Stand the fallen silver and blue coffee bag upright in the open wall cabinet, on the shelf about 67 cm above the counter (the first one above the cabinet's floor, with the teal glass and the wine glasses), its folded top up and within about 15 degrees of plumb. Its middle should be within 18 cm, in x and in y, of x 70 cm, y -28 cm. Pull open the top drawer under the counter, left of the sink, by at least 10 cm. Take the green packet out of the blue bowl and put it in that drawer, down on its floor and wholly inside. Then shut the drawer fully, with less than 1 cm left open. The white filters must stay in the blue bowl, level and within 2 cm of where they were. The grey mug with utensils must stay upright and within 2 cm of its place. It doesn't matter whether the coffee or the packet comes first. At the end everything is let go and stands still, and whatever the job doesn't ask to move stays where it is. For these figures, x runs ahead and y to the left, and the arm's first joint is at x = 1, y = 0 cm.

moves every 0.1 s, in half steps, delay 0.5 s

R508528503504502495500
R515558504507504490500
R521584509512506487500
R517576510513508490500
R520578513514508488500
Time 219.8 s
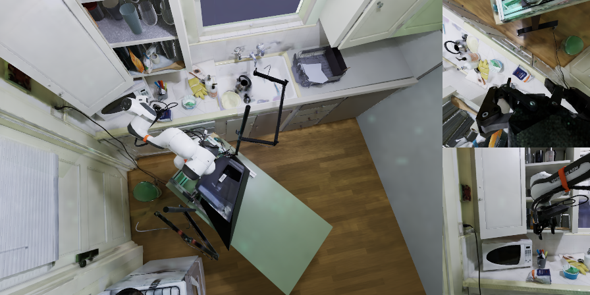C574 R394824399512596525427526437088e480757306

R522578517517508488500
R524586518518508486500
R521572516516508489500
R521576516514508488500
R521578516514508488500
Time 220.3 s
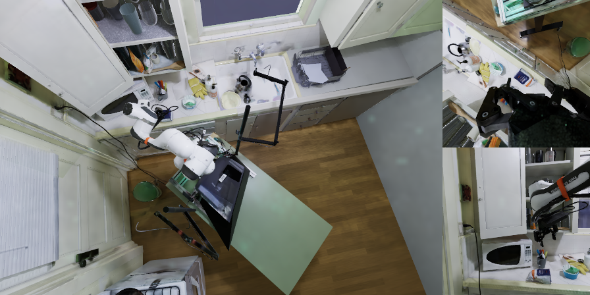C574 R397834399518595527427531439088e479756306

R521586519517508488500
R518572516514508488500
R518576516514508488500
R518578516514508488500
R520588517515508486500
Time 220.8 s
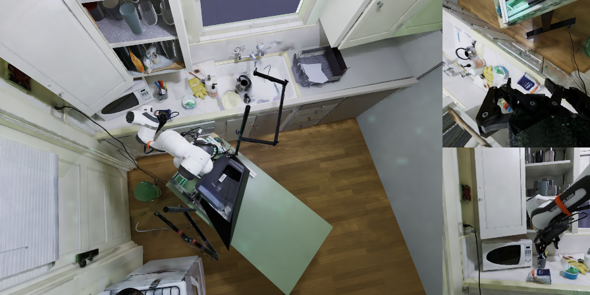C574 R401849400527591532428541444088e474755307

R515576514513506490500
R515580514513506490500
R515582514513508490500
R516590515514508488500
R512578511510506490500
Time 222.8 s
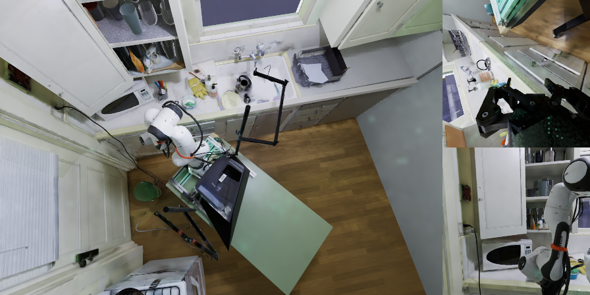C574 R417907404559565548441575471088e431757360

R508584516514506488500
R513586520514506488500
R519588524514506488500
R523592530515506486500
R519578527513506490500
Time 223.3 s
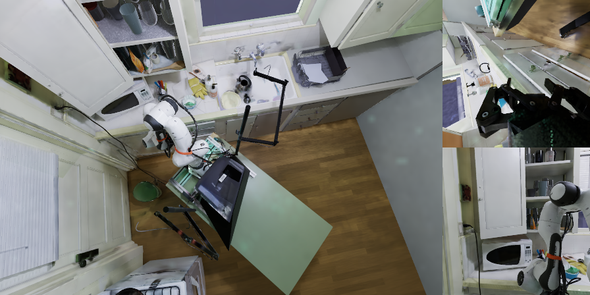C574 R421922405566557548446581478088e420771378

R527574533512504491500
R534570541512502491500
R541568549510502493500
R535558544509502494500
R533548543508500496500
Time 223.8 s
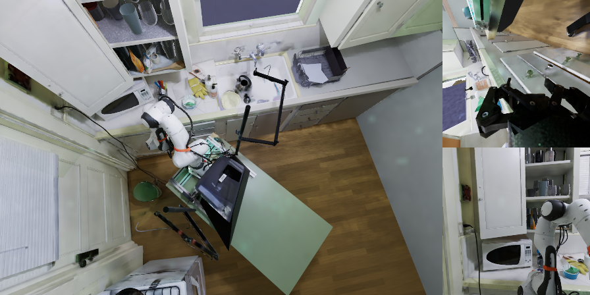C574 R425937407572550548451586485088e411788387

R527540541506500499500
R524532538
R522528534
R518526529
R516524522
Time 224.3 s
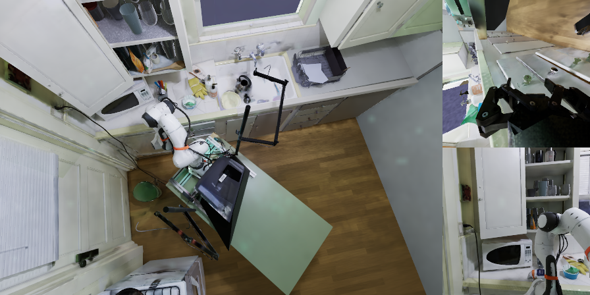C574 R433949413576544548455589489088e407802393

R513522520
R511520518
R511520518
R512520517
R511518516
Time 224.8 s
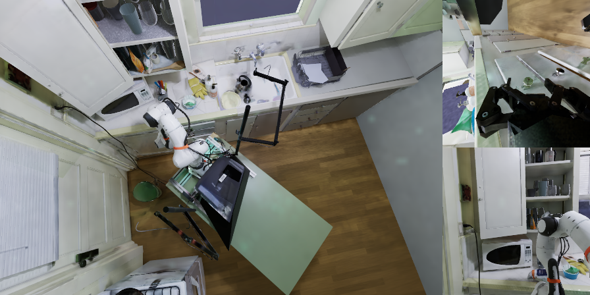C574 R438953418576542549457590491088e407807395

R506516512
R503512510
R500510507
R500510507
R500510507
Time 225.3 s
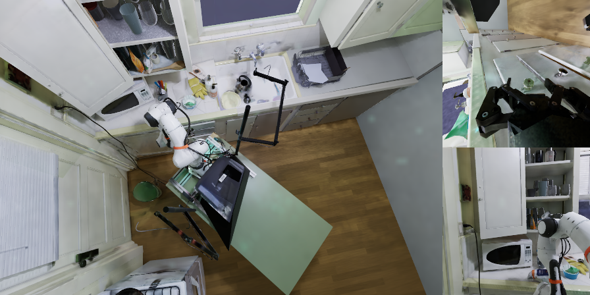C574 R440955420576542549457590491088e408809396

R501508506
R502506504
hold
hold
hold
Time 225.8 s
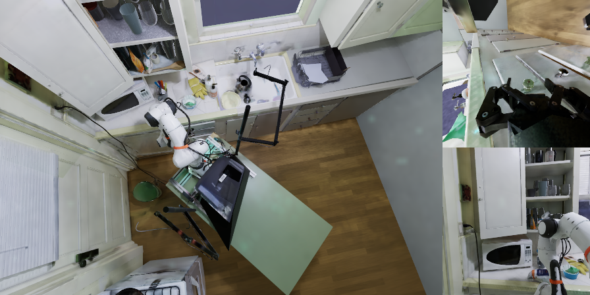C574 R441956421576542549456589491088e408809396

hold
hold
R498498499501498498460
R498498499501498498460
R498498499501498498460
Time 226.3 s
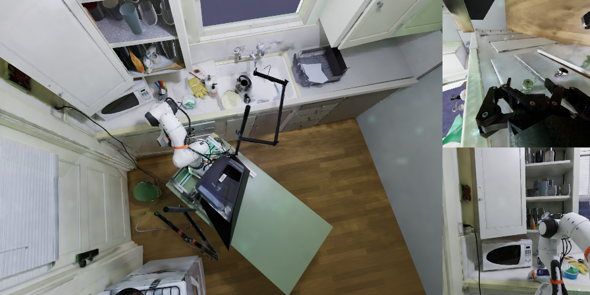C574 R441957422576543549455589491088e409810397

R497498500501498498460
R497498500501498498460
R497496500501500498460
R499496502501500498460
R500496500501500498461
R500500500500500500468
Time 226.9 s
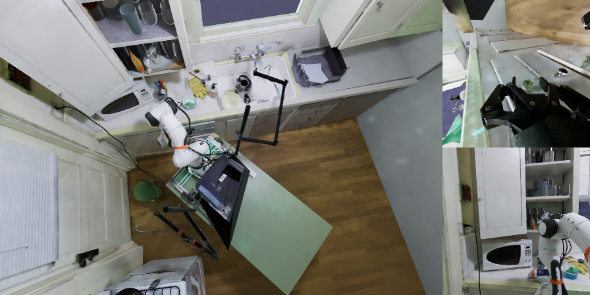C574 R441957422576543549455589491062e409810397

R500500500500500500468
R500500500500500500468
hold
hold
hold
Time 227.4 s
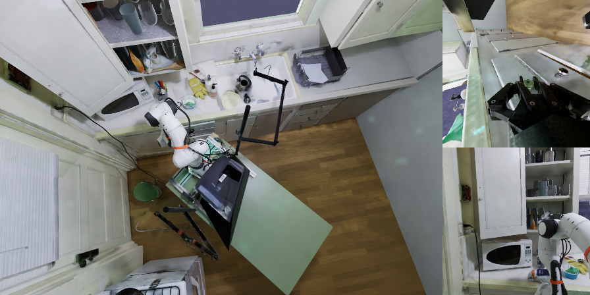C574 R441957422576543549455589491032e408810397

hold
R505500471
R510500440
R514500425
R518500400
R521500386
R520500387
R521500383
R520502387
R520502394
R514502418
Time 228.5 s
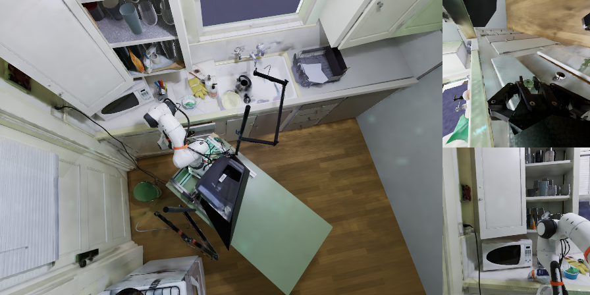C574 R442957416575542551455589491032e406810395

R513502427
R511502436
R511502438
R512502441
R509502444
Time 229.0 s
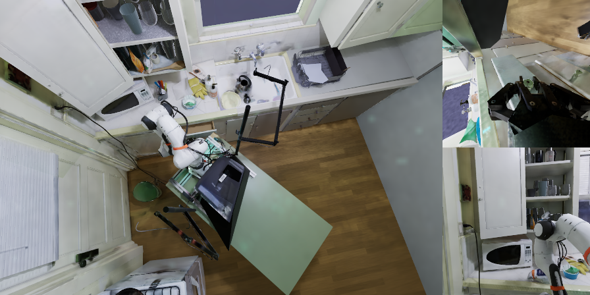C574 R445957400575542551456589492032e402812392

R509502452
R509502454
R508502456
R509502454
R508502453
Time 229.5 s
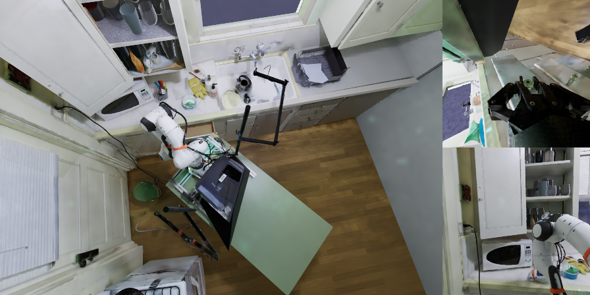C574 R446957393575542551456589492032e400813391

R507502458
R508502463
R506502469
R506502472
R505502474
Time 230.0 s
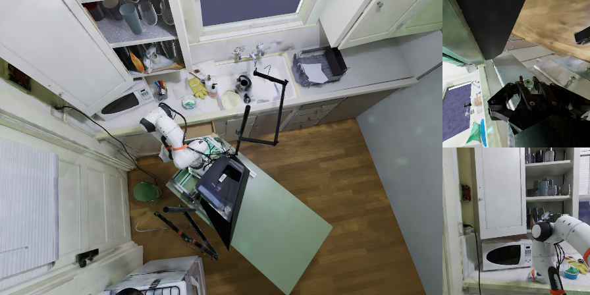C574 R447956389575542551456589492032e399814390

R505502474
R505502474
R505502474
R505502476
R504502478
R503502480
R500500490498500499536
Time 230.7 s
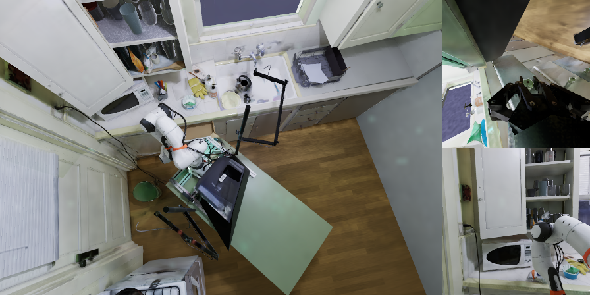C574 R447956388575542551456589492032e399814389

R500500500501498498536
R498500499501498498536
R498498503501500498528
R466464492502502501519
R437432480503504502510
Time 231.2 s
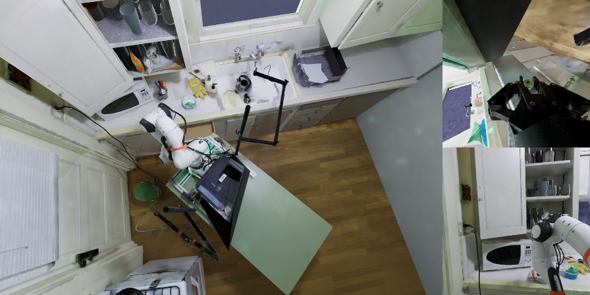C574 R447956387575542551456589492032e399814389

R423388482506512512500
R422354494507520520500
R437330510509526527500
R470360517507520520500
R483360520505524524500
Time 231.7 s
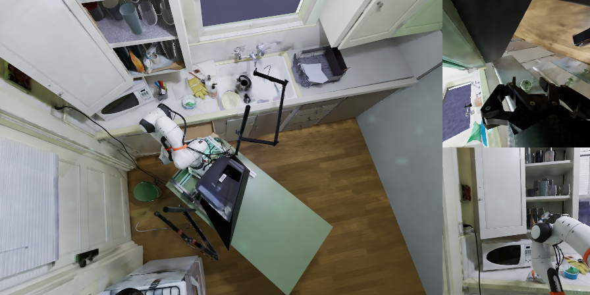C574 R446957385575542551455589492067e398813388

R496370522504528528500
R495370526505534534500
R500376540507534538500
R509382552508534539500
R517388553509534537500
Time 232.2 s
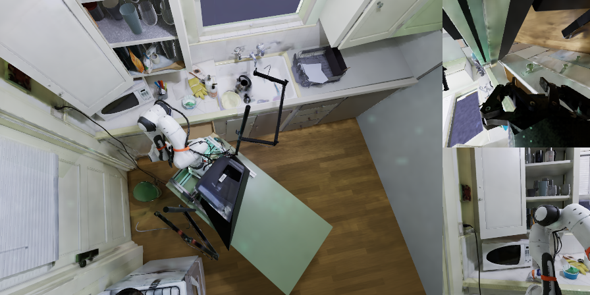C574 R431938383575548545444583504068e404791383

R520394553509534537500
R520398550511532538500
R519400552514532538500
R520402553514532538500
R520402553514532538500
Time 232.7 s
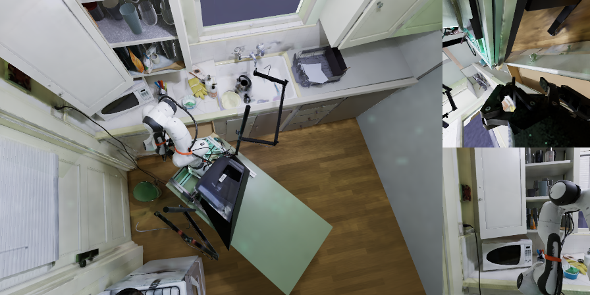C574 R428920388572562531431569523068e422768373

R522406554514532538500
R520408553514532538500
R523414555514532538500
R524420558514530538500
R526430568514532538500
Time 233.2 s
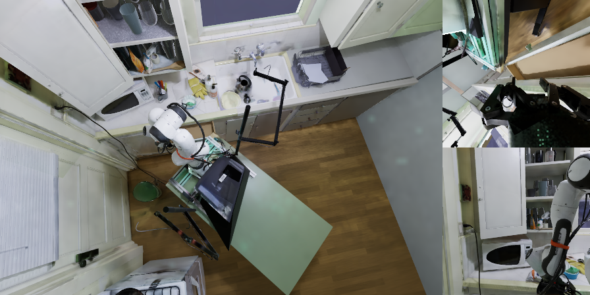C574 R428905397562576519426549545068e438753353

R527440573514532538500
R530452580514532538500
R529460587513532535500
R525470569509522527500
R523478575509520524500
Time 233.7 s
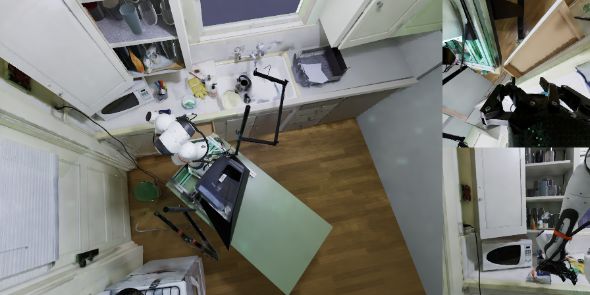C574 R428891408547588513430528566068e448749334

R521484581508520526500
R522488577507518523500
R525492587505520524500
R526496595506522525500
R524498591505520524500
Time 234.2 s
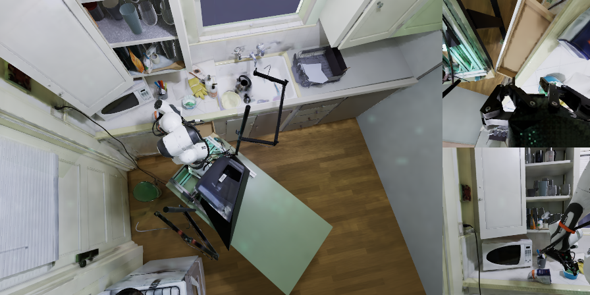C574 R432884422529595513442507581068e453748330

R526500598506522525500
R526502595507520523500
R526500592506518522500
R522500570504512515500
R521500561503510512500
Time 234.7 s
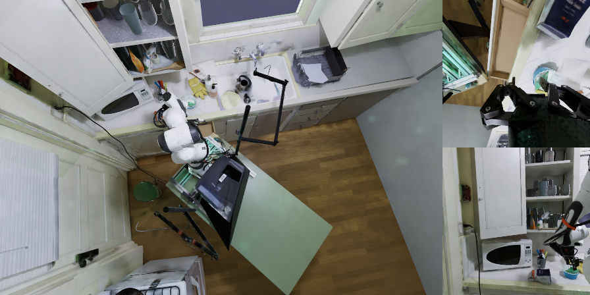C574 R435881435516598515455494589068e454748336

R517498553504508511500
R517496550504508511500
R518496546506506509500
R519496542504504508500
R516496532504502505500
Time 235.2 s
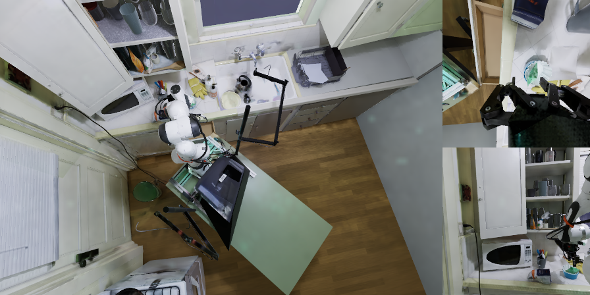C574 R438882449505598517470485594068e454749345

R515496529504502505500
R515496529504502505500
R515496529504502505500
R517496530504502505500
R515496526
